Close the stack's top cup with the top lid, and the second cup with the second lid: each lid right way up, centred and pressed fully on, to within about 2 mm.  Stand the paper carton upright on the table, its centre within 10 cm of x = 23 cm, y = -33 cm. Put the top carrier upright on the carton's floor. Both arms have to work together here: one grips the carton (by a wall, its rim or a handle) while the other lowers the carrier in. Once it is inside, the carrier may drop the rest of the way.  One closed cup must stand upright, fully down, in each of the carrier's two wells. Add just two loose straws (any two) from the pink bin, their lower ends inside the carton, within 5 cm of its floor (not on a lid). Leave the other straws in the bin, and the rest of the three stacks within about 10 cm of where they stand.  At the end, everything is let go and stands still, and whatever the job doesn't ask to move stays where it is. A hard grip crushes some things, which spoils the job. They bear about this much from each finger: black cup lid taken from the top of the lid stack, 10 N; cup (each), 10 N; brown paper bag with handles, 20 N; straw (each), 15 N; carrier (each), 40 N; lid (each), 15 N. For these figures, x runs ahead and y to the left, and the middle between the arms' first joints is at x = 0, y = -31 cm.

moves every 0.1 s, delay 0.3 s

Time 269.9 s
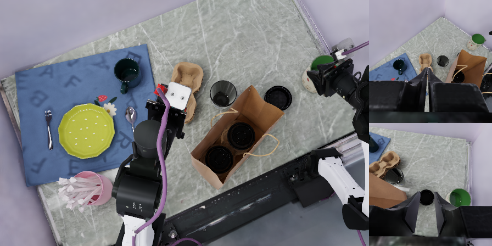C577 R583740340450544575584501555030 L495700311531531590594503466004

L539469484511510493500
L539472480509511493500
L534475478508512494500
L532478478506512494500
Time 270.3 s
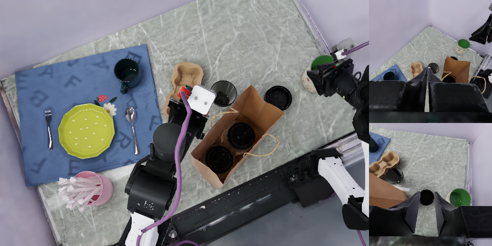C577 R583740340450544575584501555030 L509696310544523587589502454004

L524480480505509495500
L520483480504509495500
L517485481504509496500
L516486481503510496500
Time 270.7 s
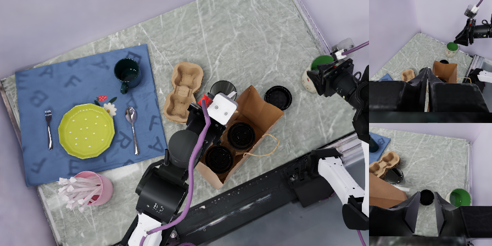C577 R583740340450544575584501555030 L518693307553518583584502446004

L515486481503509496500
L514486481503508496500
L513487482503508497500
L512487483503507497500
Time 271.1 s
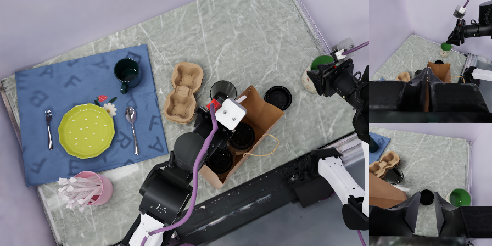C577 R583740340450544575584501555030 L524692304560517578579501439004

L511487483503507497500
L510487484503506497500
L507487486503505497500
L505487488503504497500
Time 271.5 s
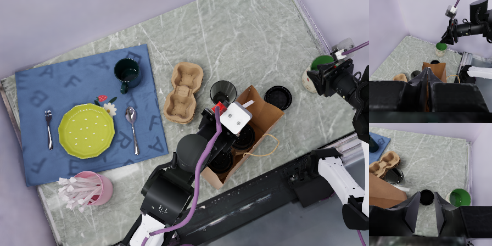C577 R583740340450544575584501555030 L527692302564517575576501434004

L503487489503503497500
L503487490503502498500
L502487490503502498500
L502488491503502498500
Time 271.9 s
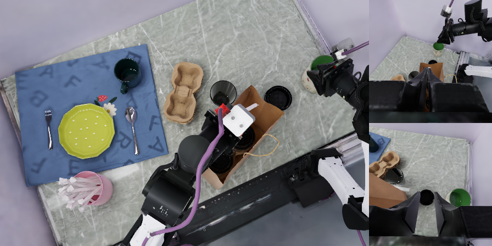C577 R583740340450544575584501555030 L529692300567517572573500432004

L500490493502501498500
L499493496
L500498499
hold
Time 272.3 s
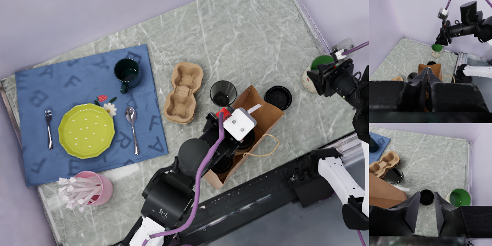C577 R583740340450544575584501555030 L530690298568515572572501431004

L501502502
L501502502
L501502502
L501502502
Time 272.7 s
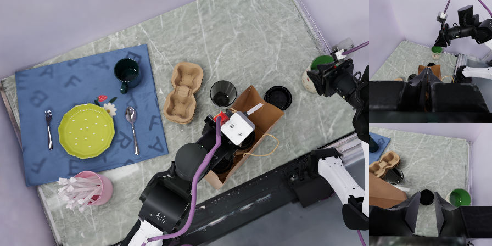C577 R583740340450544575584501555030 L529689297569512571572501430004

L501502502
L501502502
L501502502
L501502502
L508515507497499504500
L515528512494499507500
L521540516492499510500
L517539516492498510500
L517537518494498509500
L516524516499499506500
L520520516502500504500
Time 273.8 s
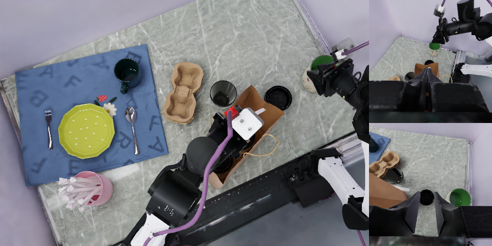C577 R583740340450544575584501555030 L534696299569521569571499429004

L516512512503500503500
L517514513503500503500
L518511514504501502500
L524521519502501503500
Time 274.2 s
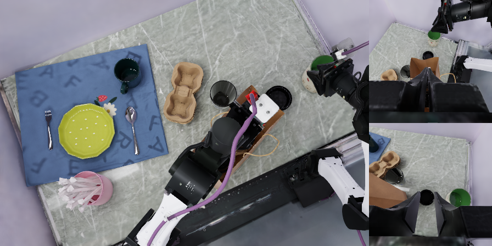C577 R583740340450544575584501555030 L541710305567533566570498429004

L521522517501501504500
L520529518501501504500
L518534517501501505500
L516535515501501505500
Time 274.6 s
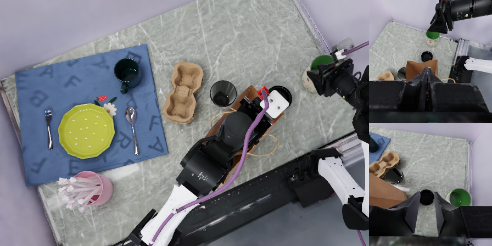C577 R583740340450544575584501555030 L547715307568535565569498428004

L511529510503501503500
L507526508505500502500
L503520505505500501500
L501516503506500501500
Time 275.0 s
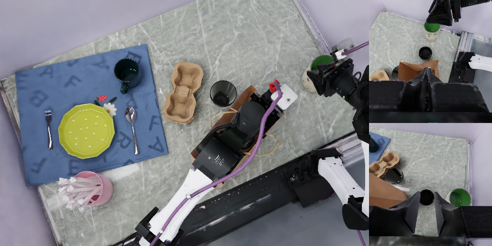C577 R583740340450544575584501555030 L553729312567543561568498427004

L501512503507500499500
L499507502507500499500
L496511506506500500500
L494512511506500501500
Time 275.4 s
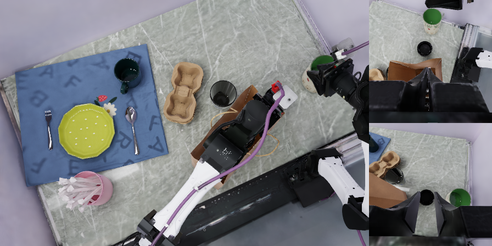C577 R583740340450544575584501555030 L555744314565548559568497427004

L493506509506500501500
L490508509505500501500
L490506509505500501500
L488509510504500501500
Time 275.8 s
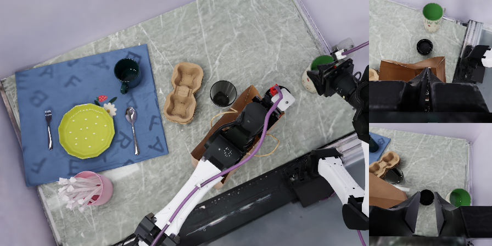C577 R583740340450544575584501555030 L556751315565548559568498427004

L489504508504500501500
L491501506505501500500
L493500504505501500500
L494502502504501500500
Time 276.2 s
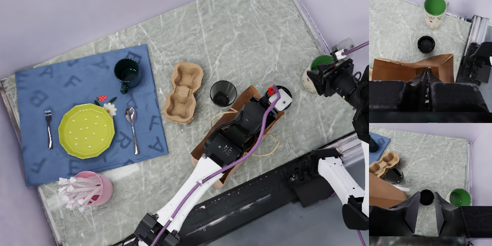C577 R583740340450544575584501555030 L555758317563550559568499427004

L493500502504501500500
L493497503505500500500
L492497503505500500500
L492497503505500500500
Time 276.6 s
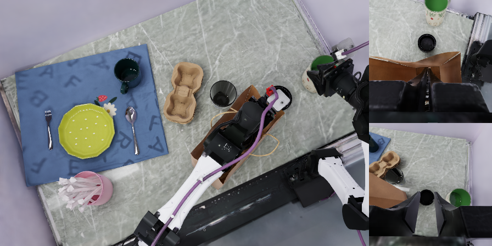C577 R583740340450544575584501555030 L554762317563551558568499427004

L492496502505500500500
L492492502505500500500
L492489502505500500500
L492486502505500499500
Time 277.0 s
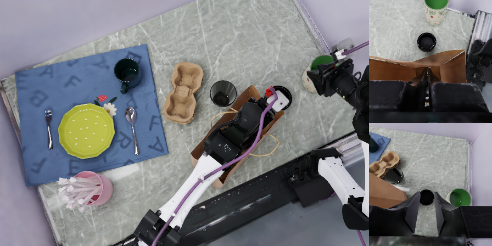C577 R583740340450544575584501555030 L555765317563551558568499427004

L491487502505500500500
L491487502505500500500
L491487501504500500500
L492488501504500500500
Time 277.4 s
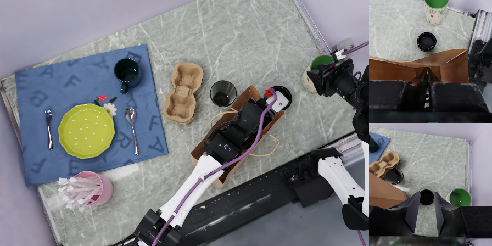C577 R583740340450544575584501555030 L555766318563551558568499427004

L495492501
L498499500
L500505500
L500506500
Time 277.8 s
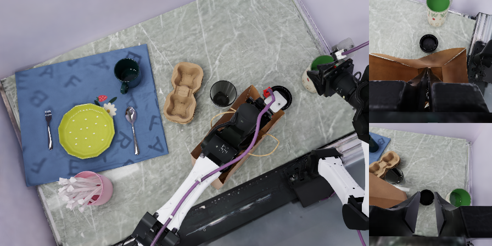C577 R583740340450544575584501555030 L553763318564548560568501427004

L501504501
L501502501
L501502501
L501502501
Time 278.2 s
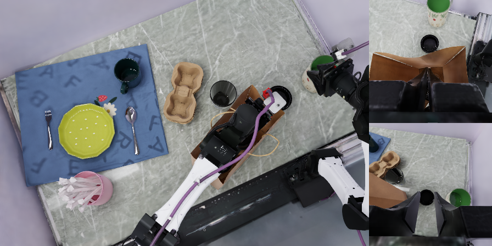C577 R583740340450544575584501555030 L552763318564548560568502427004

L501502501
L501502501
L501502501
L501502501499500500517
L501502501499500500517
L501502501499500500514
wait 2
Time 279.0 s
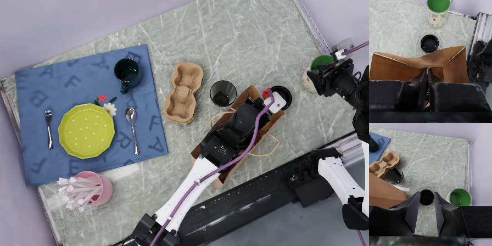C577 R583740340450544575584501555030 L552763318564548560568502427013

hold
L500498500
L500497500
L500498500
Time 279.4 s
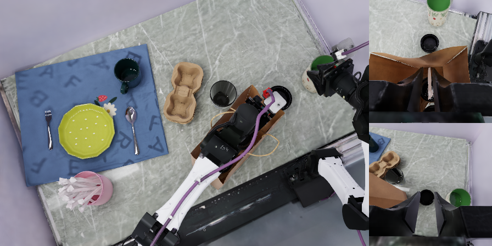C577 R583740340450544575584501555030 L553764318563549560568502427020

L497479496
L495462493
L494442489500499500500
L494435485499498500500
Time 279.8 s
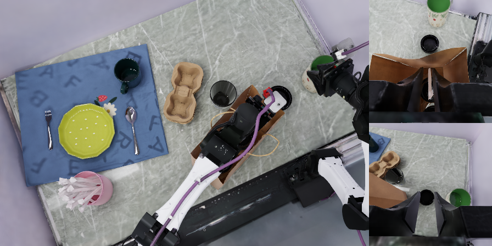C577 R583740340450544575584501555030 L553763318564548560568502427020

L492441481496497502500
L490450478492495503500
L472469478490491505500
L455483476489489506500
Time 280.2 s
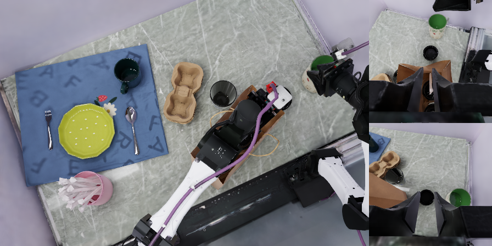C577 R583740340450544575584501555030 L553743318566542563568503427020

L444503477488488507500
L441506481490487506500
L438498484494487504500
L454494485497490502500
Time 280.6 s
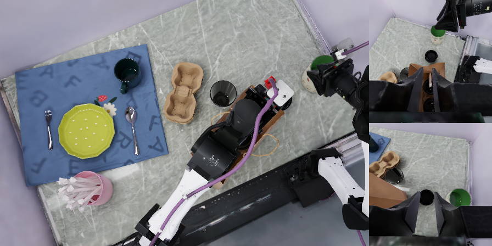C577 R583740340450544575584501555030 L547723314563541566572502430020

L458494486498491501500
L459499488498491501500
L452503490497489502500
L461500491497491501500
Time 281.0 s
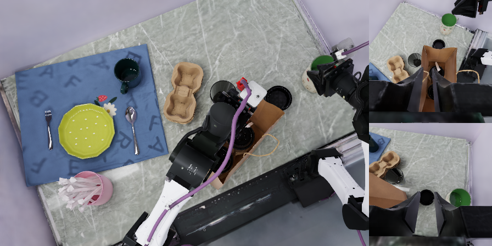C577 R583740340450544575584501555030 L532722312555546570578501438020

L462498487498491500500
L461500484498491500500
L454503482498489500500
L462501483498491500500
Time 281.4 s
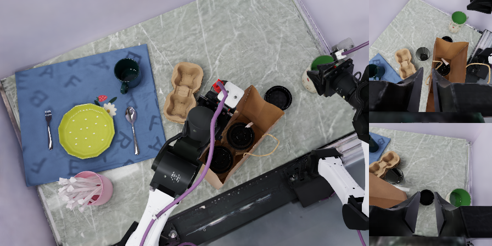C577 R583740340450544575584501555030 L519721311548546575584501446020

L465502480499490499500
L466506479498489499500
L460513477497486498500
L467507482498488498500
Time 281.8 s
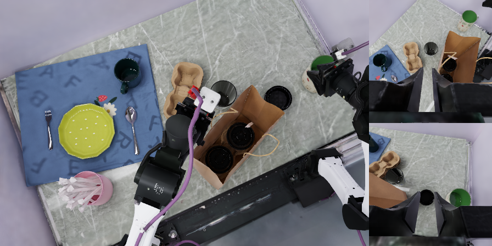C577 R583740340450544575584501555030 L507720307541546579589501454020

L468506480500486498500
L469508479500485497500
L463517475498482497500
L469511481499485498500
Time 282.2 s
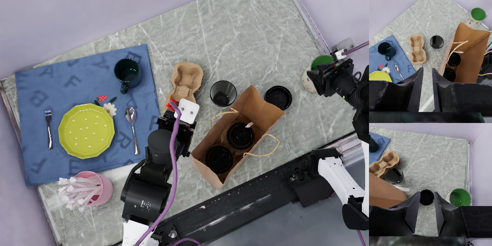C577 R583740340450544575584501555030 L496721301533547582593498463020

L469508481501485497500
L469511481500484497500
L464519477498482497500
L472514482499485498500
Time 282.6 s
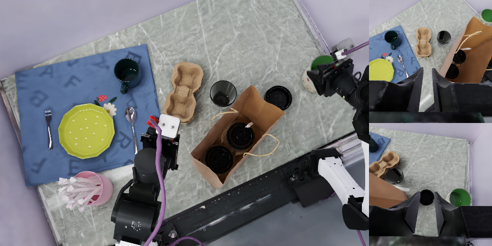C577 R583740340450544575584501555030 L487724294523547585597496476020

L471513480499485498500
L469516479499484497500
L462522476497481497500
L471518480497485498500
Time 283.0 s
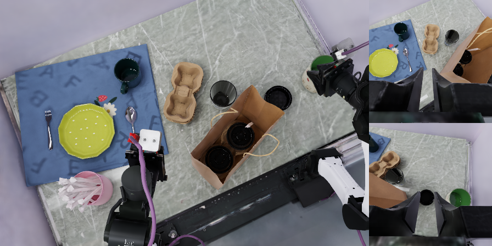C577 R583740340450544575584501555030 L479726288513547588599494488020

L473516479498486498500
L472520478496486497500
L465526473495484496500
L474523479495488496500
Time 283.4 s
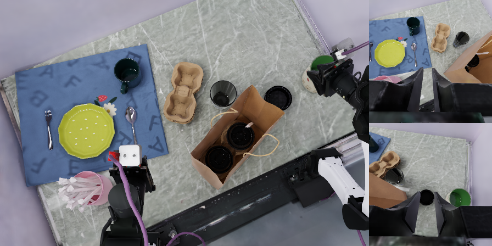C577 R583740340450544575584501555030 L468728280500544590600491505020

L479522478495491496500
L481522477495492497500
L474526473495489497500
L481523478495493498500
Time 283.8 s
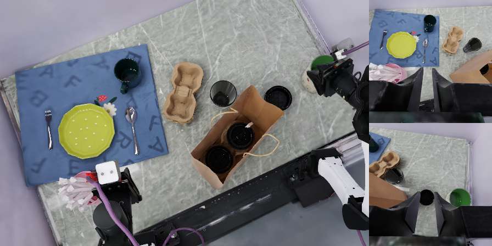C577 R583740340450544575584501555030 L457731273484544588597488523020

L484522479496495497500
L483522480496496496500
L477525475496493495500
L476526473496492495500
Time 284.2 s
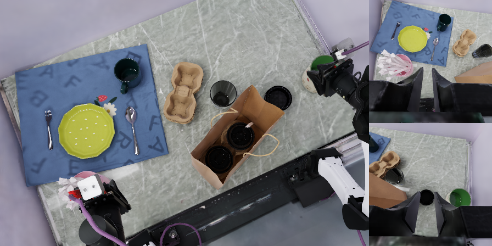C577 R583740340450544575584501555030 L448734265470545584591486540020

L480525476497495495500
L485524482498498495500
L483525483498498494500
L480527483499497493500
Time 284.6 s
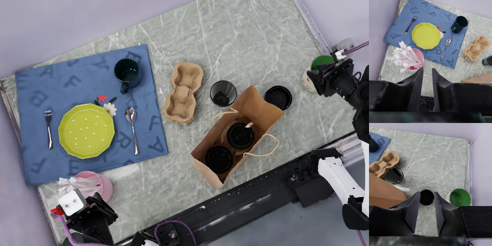C577 R583740340450544575584501555030 L437738256456547576581485556020

L481525484499496493500
L480531486500495494500
L484534490500496494500
L484535492500496496500
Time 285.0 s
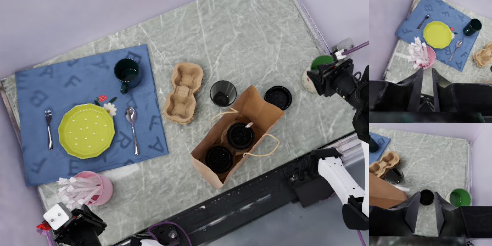C577 R583740340450544575584501555030 L428742249448549570573484566020

L488523495500497499500
L492519501
L497518505
L498522506
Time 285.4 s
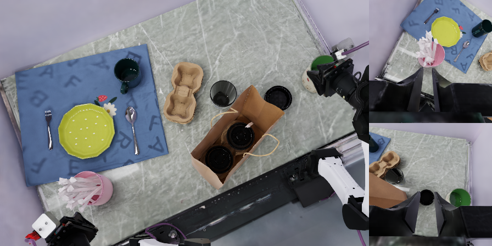C577 R583740340450544575584501555030 L423751245447553565567480571020

L499522506
L498519506
L499518505
L499516504
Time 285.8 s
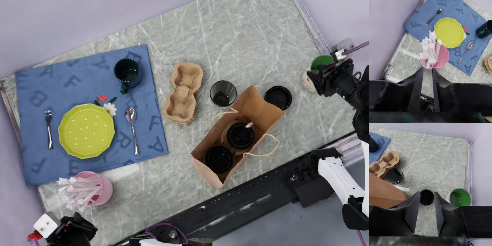C577 R583740340450544575584501555030 L421755245444552565567482572020

L500516504
L500517504
L501515504
L501513503
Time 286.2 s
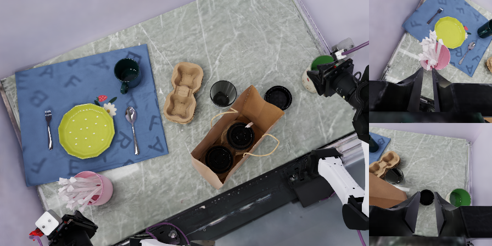C577 R583740340450544575584501555030 L420758246444552565567482572020

L501510503
L502509503
L503509503
L503510502500500497500
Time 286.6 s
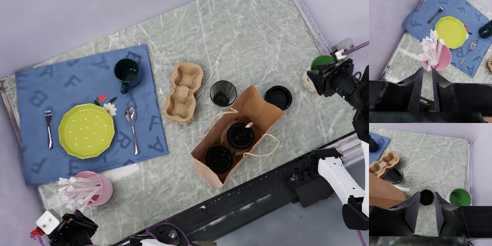C577 R583740340450544575584501555030 L419760246444551565567482572020

L503509502
L502505501
hold
hold
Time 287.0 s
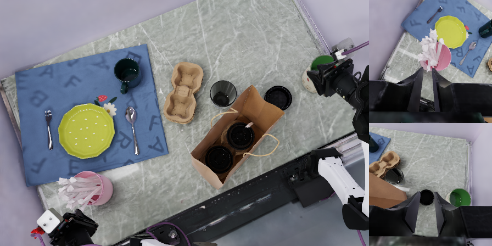C577 R583740340450544575584501555030 L420761246444552565567482572020

hold
L500508501501500501500
L501515502
L501520502502500501500
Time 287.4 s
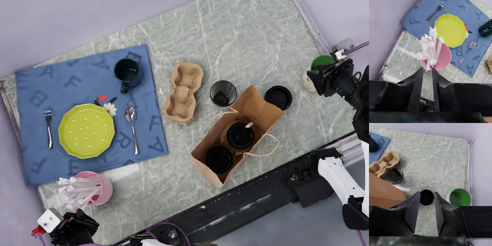C577 R583740340450544575584501555030 L420763247445553565566480572020

L500515502
L498510503
L497507504
L498507504
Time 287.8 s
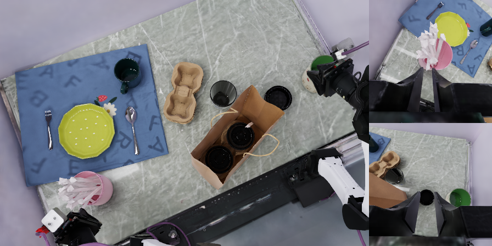C577 R583740340450544575584501555030 L421768247445553565566480572020

L498507504
L498508503
L498508503
L498506502
